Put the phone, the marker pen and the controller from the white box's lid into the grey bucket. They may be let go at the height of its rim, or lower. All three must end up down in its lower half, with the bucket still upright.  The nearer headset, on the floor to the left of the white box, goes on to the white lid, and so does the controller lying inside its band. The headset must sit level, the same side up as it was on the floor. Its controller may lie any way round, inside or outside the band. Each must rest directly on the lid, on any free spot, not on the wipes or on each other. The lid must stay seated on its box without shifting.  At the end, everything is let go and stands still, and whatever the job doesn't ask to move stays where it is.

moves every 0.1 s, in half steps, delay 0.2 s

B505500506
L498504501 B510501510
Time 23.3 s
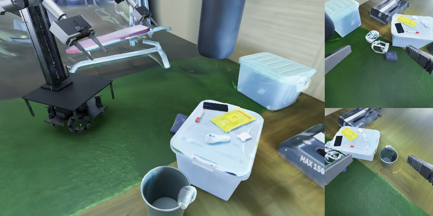C534 R435572452569568475466500406092e315530492 L489583641571566474464502407092e369533691 E500554

L496504501 B514501514
B517502515
B518502516
B518503516
B518503516
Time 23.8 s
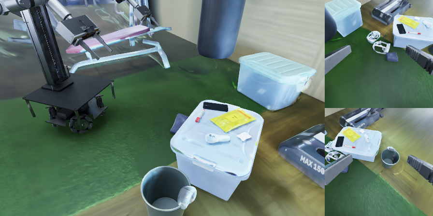C534 R442572454570568477468500405092e320530491 L491583644572565476466502406092e370533691 E500554

B518503516
B518503516
B518502516
B519502516
B519502516
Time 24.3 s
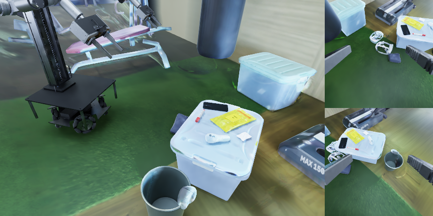C534 R453572458571568480472500404092e331530490 L495583650573565479470502405092e372533692 E500554

B519503516
B518503516
B518503516
B518503516
B518503516
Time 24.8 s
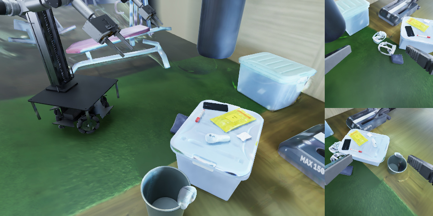C534 R465572462571568482476500403092e341530490 L499583655573565482474502403092e375533693 E500554

B518503516
B518503516
B518502516
B518502516
B518502516
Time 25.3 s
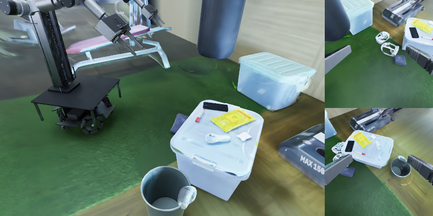C534 R477572467572568485480500402092e351530489 L502583661574565485478502403092e377533694 E500554

B518503516
B519503516
B519503516
B519503516
B518502516
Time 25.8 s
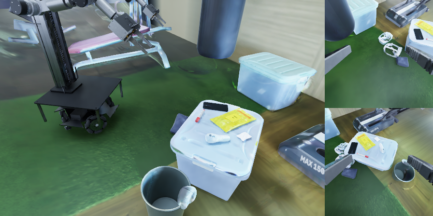C534 R488572472573568488484500401092e362530490 L506583668575565488482502402092e379533695 E500554

B518502516
B518502516
B518503516
B518503516
B518503516
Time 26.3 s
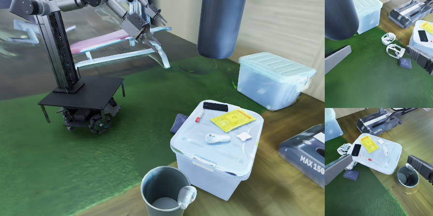C534 R499572478573568491488500401092e372530490 L509583674575565491486502401092e381533696 E500554

B519503516
B519502516
B519502516
B518502516
B518503516
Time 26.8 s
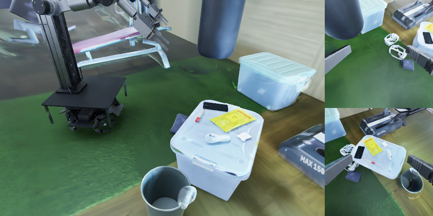C534 R510572484573568494492500400092e383530491 L512583680575565494490502401092e383533697 E500554

B518503516
B518503516
B519503516
B519502516
B519502516
